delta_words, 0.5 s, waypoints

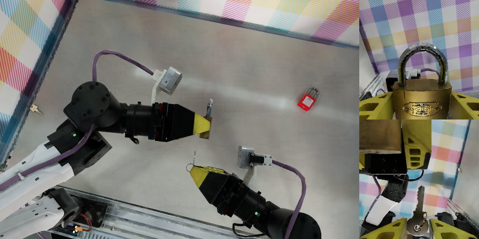R 35 457 21, -84 -1 54, 11 98 19, 19. L 43 405 99, 99 -1 -10, -3 -98 -19, 47. Camera 748, 1 96 27, 100 -1 0

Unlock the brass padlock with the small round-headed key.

R right 1 up 36 near 3 tipaway 6 ccw 1 tipleft 4 close 19 L right 0 tipaway 0 close 45
